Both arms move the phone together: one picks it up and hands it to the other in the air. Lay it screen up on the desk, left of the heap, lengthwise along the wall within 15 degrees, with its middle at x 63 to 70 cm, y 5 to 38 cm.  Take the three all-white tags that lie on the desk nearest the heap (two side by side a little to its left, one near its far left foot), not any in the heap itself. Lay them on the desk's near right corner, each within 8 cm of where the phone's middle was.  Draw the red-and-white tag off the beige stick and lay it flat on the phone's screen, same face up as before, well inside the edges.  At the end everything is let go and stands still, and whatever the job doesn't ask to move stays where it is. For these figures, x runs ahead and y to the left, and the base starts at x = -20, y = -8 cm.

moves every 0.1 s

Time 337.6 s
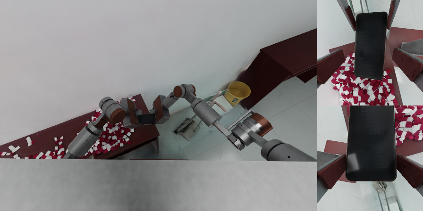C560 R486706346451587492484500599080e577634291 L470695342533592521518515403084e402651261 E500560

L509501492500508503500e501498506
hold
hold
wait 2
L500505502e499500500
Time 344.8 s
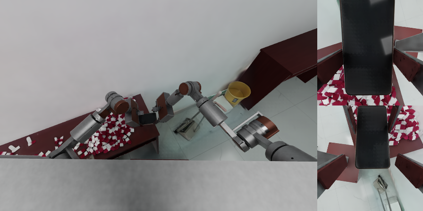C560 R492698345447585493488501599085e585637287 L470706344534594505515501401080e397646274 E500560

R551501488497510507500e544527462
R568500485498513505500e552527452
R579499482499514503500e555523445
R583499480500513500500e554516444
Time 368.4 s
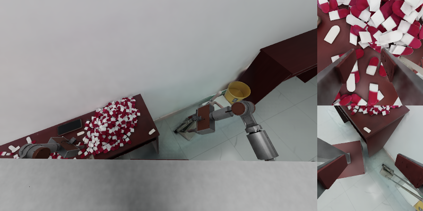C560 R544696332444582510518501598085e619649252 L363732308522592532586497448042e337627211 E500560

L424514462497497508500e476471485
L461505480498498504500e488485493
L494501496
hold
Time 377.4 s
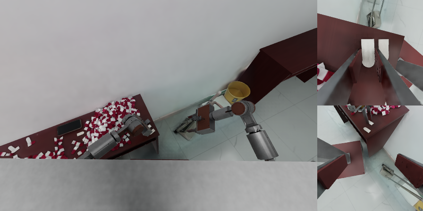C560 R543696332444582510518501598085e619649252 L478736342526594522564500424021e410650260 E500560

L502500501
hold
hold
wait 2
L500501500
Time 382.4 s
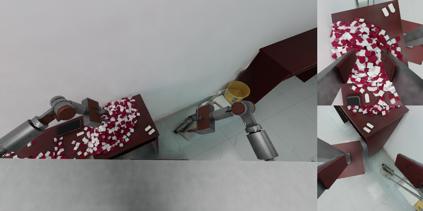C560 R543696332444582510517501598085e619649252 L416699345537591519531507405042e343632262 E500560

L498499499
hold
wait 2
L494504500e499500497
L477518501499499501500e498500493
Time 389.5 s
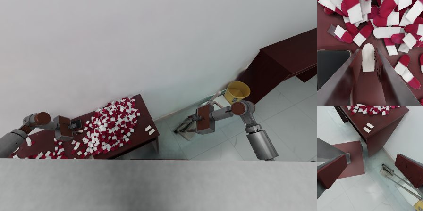C560 R543696332444582510517501598085e619649252 L357735335531594516543501410021e339631248 E500560

L523484511501502500500e499499503
L543470519502505501500e499498508
L559457522502507501500e499498512
L568448519503507501500e499497515
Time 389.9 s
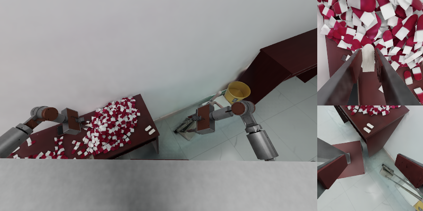C560 R543696332444582510517501598085e619649252 L374723341531594516539502408021e338630251 E500560

L570442514505506500500e498496514
L566442507506504500500e499496513
L557446501506503499500e499497512
L543457498505502499500e500498510
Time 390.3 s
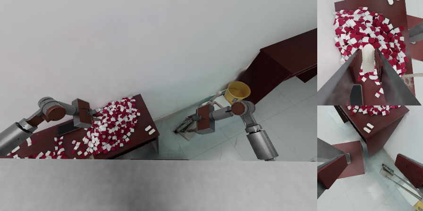C560 R543696332444582510517501598085e619649252 L405696344534592522533510406021e338629257 E500560

L525474497e500499507
L509490499e500499503
L501498500
hold
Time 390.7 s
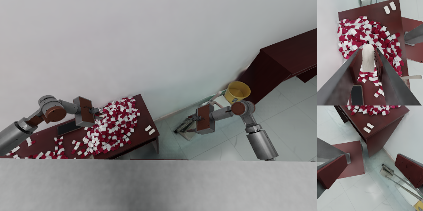C560 R543696332444582510517501598085e619649252 L409691343534591523533511406021e339629258 E500560

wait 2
L503505501500499499500e504503499
L511519503499496499500e517514496
L523536503498491499500e535527494
L536548499497488499500e551535489
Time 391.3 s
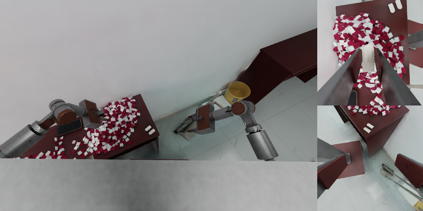C560 R543696332444582510517501598085e619649252 L415703344532592524542509410021e349637256 E500560

L549555494496487499500e564538486
L562557489496487499500e574536484
L571553483496489500500e580530482
L577543478496490500500e581522482
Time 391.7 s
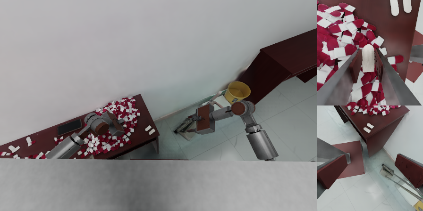C560 R543696332444582510517501598085e619649252 L441727339527593524559504419021e379650250 E500560

L577531477497492499500e577513483
L570521480498495499500e567506486
L556511484498496499500e551501491
L534504491e530499495
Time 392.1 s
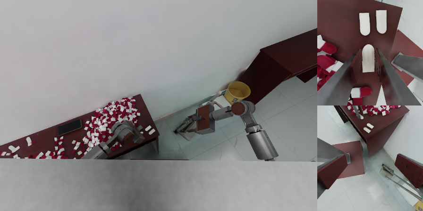C560 R543696332444582510518501598085e619649252 L468735331527594523564500423021e404654244 E500560

L513501497e511499499
L503500500
L500500500
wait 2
L500501500
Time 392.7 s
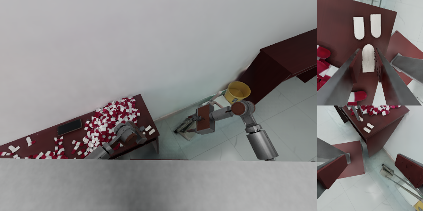C560 R543696332444582510517501598085e619649252 L470735330527594523564500424021e407653244 E500560

L500502500
L500505500
L500508501e489500510
L499509501e487500511
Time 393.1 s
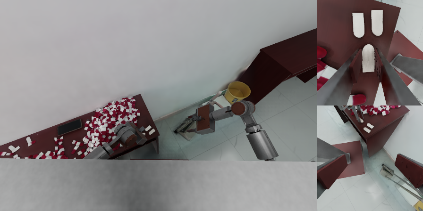C560 R543696332444582510517501598085e619649252 L470738330527594523565500424021e405653245 E500560

L498508501
L500504500
L500503500
L500504500e493499507
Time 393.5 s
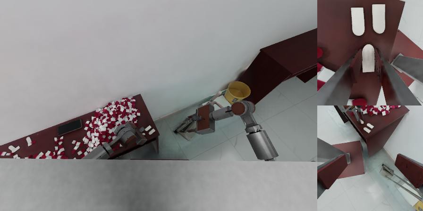C560 R543696332444582510517501598085e619649252 L469740330526594523565500424021e404653246 E500560

L500503499e491499508
L499502500
hold
hold
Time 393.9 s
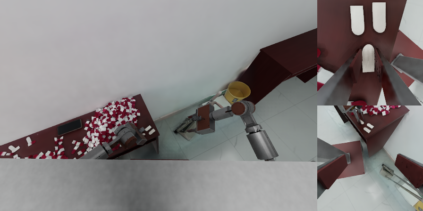C560 R543696332444582510517501598085e619649252 L469741330526594523565500424021e401653248 E500560

L500499500500500501514
L500500500500500501508
hold
hold
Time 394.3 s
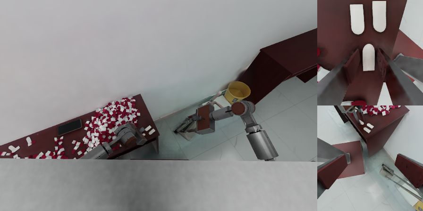C560 R543696332444582510517501598085e619649252 L469741330526594523565500424030e401653248 E500560

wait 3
L500498500
L500496500
L500493500500500500513
L500490500500500500513e492500504
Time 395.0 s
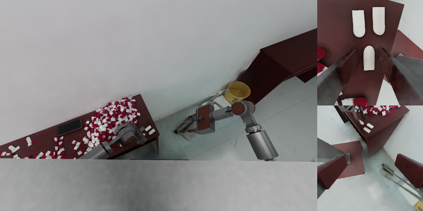C560 R543696332444582510517501598085e619649252 L469739331526594523565501424038e402653248 E500560

L500489500e491499505
L499489500
L500492499
L500495500
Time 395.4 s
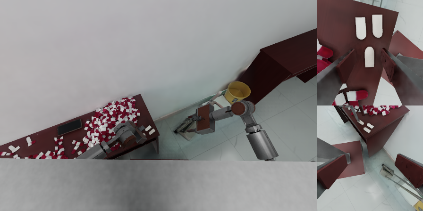C560 R543696332444582510517501598085e619649252 L469735331526594523565501424042e399653249 E500560

hold
hold
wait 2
L498501495500497500500e500501493
L491503484500490499500e500502474
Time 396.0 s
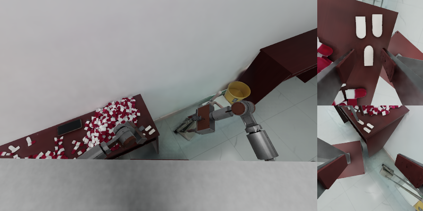C560 R543696332444582510517501598085e619649252 L469734330526594524566501425042e399653248 E500560

L480504471499482498500e501502451
L468505459499476498500e501499434
L458503452500473499500e501494424
L450500449500472501500e501487424
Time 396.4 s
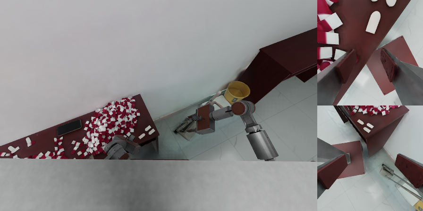C560 R543696332444582510517501598085e619649252 L453735312517593532590499457042e399652219 E500560

L449496452500474502500e501483431
L456495459500480503500e501483446
L472496474500488502500e501488467
L490499489500496501500e501495487
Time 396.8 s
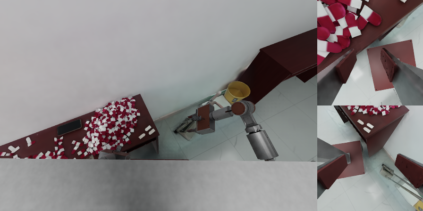C560 R543696332444582510517501598085e619649252 L437734298505594535598501481042e399647199 E500560

L499500498
hold
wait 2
L492501492500494498500e504495489
L470504472499479496500e515482464
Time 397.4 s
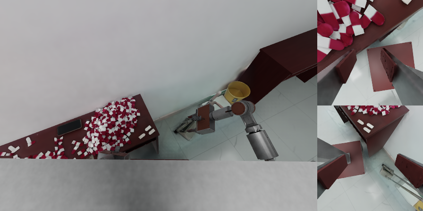C560 R543696332444582510517501598085e619649252 L436734297505593536599500485042e400646197 E500560

L443507445498464496500e527465441
L424504423498459499500e532452432
L424498417498464503500e530449441
L448496439498478503500e521463463
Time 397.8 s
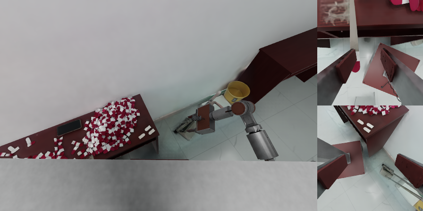C560 R543696332444582509517501598085e619649252 L403735267486594531590499544042e412628170 E500560

L479498474499492502500e509485486
L497499495
hold
hold
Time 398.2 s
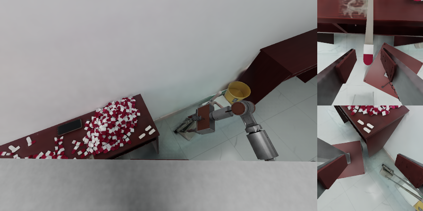C560 R543696332444582510517501598085e619649252 L400734263483594531588500548042e413624167 E500560

hold
L500507500500502500500e494502501
L500519498500505500500e488505503
L499520497500505500500e489505504
L499510499e495503502
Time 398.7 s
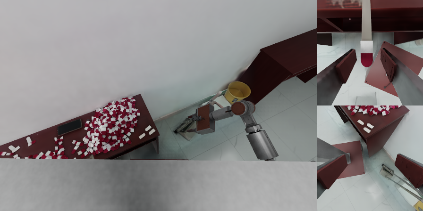C560 R543696332444582510517501598085e619649252 L401740262485594531590500543042e410626168 E500560

L499502501
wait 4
L499500500
L498502501e479503500
L497503501e473504501
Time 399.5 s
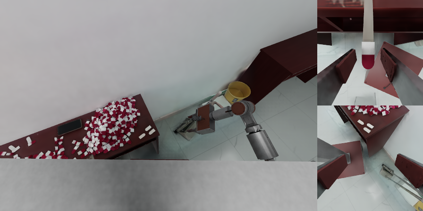C560 R543696332444582510517501598085e619649252 L400741263485594532590499544042e407627169 E500560

L497503500
L498504500
L499503501
L499502501e485502502
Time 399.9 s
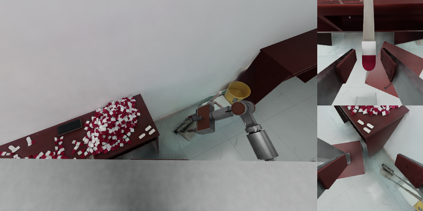C560 R543696332444582510517501598085e619649252 L400743263485594532590500543042e403628169 E500560

Le485501501
hold
L500500500500500499495
L500499500500500499495
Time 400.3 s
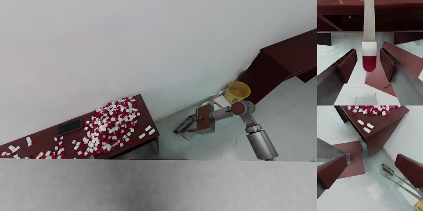C560 R543696332444582510517501598085e619649252 L399743263486594531590499543040e399628170 E500560

L500500500500500500491
L500500499500500500491
L500499500500500500491
L500500500500500500491
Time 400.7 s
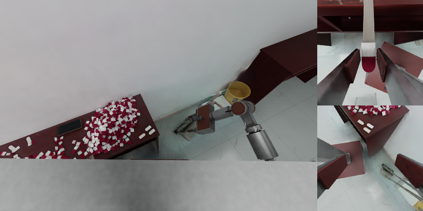C560 R543696332444582510517501598085e619649252 L400743263486594532590499543028e399628170 E500560

L500500500500500500491
L500500500500500500491
L500500500500500500495
L500500500500500500495
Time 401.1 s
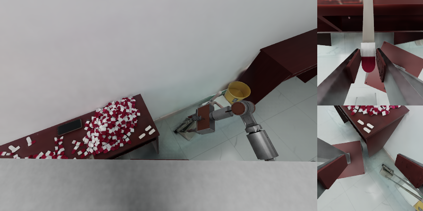C560 R543696332444582510517501598085e619649252 L400743263486594532590499543026e399628170 E500560

L501500499500500500495
L501500498500500500506
L502500496
L503500493
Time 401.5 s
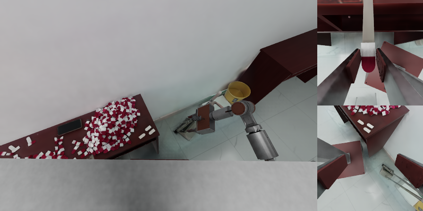C560 R543696332444582510517501598085e619649252 L400743262486594532590499543026e399628169 E500560

L504500491e493496495
L505500490e491495495
L503500493
L502500493
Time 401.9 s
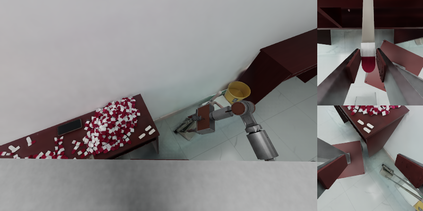C560 R543696332444582510517501598085e619649252 L401743259486594532590499543026e398626168 E500560

L503500492
L504500492
L504499493e493497497
L503497494e490497497
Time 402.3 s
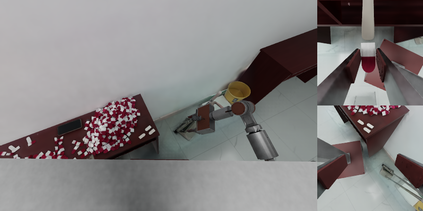C560 R543696332444582510517501598085e619649252 L403743256486594532590499543026e398624166 E500560

L502497495
L502498496
L501495496
L502491496
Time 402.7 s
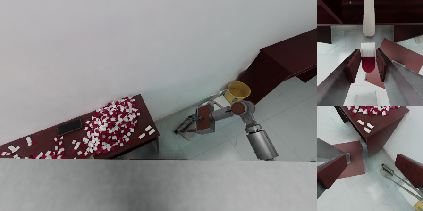C560 R543696332444582510517501598085e619649252 L403741254486594532590499543026e397623164 E500560

L502490496
L501490497e491495496
L501493497e490497498
L501495498
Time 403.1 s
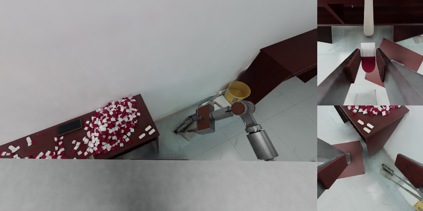C560 R543696332444582510517501598085e619649252 L404737253486594532590499543026e395621163 E500560

L501498499
L500500500
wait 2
L490499513501496501500e496507507
L464495546504485503500e485525526
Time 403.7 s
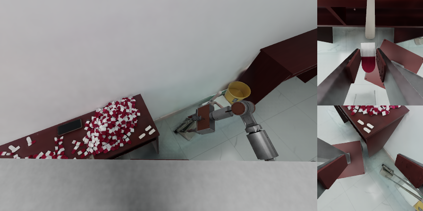C560 R543696332444582510517501598085e619649252 L401737257483593532587500549026e393624167 E500560

L436486583509474505500e473542551
L422472604512468505500e465548569
L423460605514467503500e464542577
L437456588514471502500e469530570
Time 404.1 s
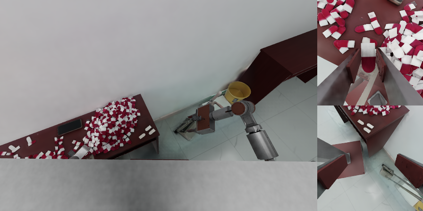C560 R543696332444582510518501598085e619649252 L370724298462586534555491583026e380641192 E500560

L462467555509482501500e480516547
L486486522503494501500e493506520
L497497504
L500500500
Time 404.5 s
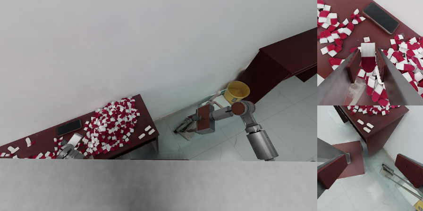C560 R543696332444582510517501598085e619649252 L363717307457584534546487588026e376645203 E500560

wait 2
L497502503500499500500e500501504
L489509510500495500500e500505516
L478516520499489499500e499510532
L468519529499485499500e499512547
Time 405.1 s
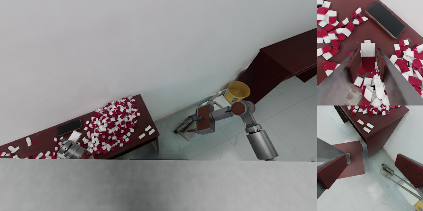C560 R543696332444582509517501598085e619649252 L356723313455585528535488593026e376647213 E500560

L462520535499481499500e499511557
L459518537499477497500e499508566
L461514538500475495500e498503570
L467510537500474493500e498498571
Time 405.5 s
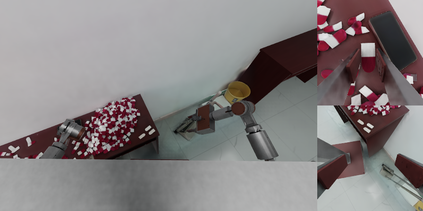C560 R543696332444582510517501598085e619649252 L341731326452587512505489599026e376650236 E500560

L474505534500474492500e499493568
L483502530500476492500e500489561
L492500525500480492500e500488551
L498497520501484493500e500489537
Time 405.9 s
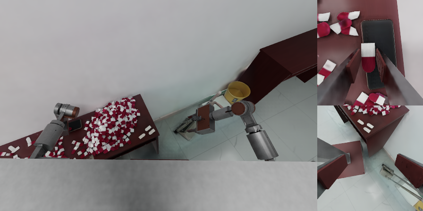C560 R543696332444582510518501598085e619649252 L333733338463593495465492593026e376646263 E500560

L500498512501491496500e500493521
L500499506500497499500e500497508
hold
hold
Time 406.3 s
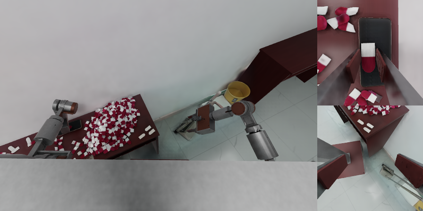C560 R543696332444582510517501598085e619649252 L333733340466594493460492591026e376644268 E500560

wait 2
L500500501
L500501502
L498502504
L497504506
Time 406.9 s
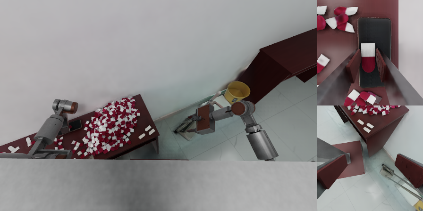C560 R543696332444582510517501598085e619649252 L332733341466594492459493591026e376644269 E500560

L497505507501500499500
L498506507
L499504504
L499503503
